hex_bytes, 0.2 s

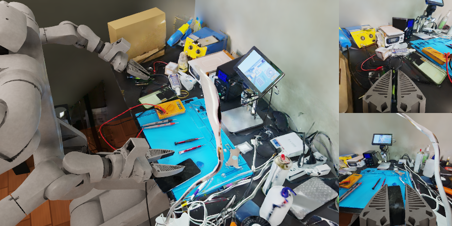R 19 812 595, 80 44 41, 46 0 -89, 59. L -110 892 1149, 78 62 -2, -2 0 -100, 16. Camera 920, 0 70 71, 100 0 0

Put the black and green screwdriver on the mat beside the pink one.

8008008008008008007F97D4807823800800800DDD
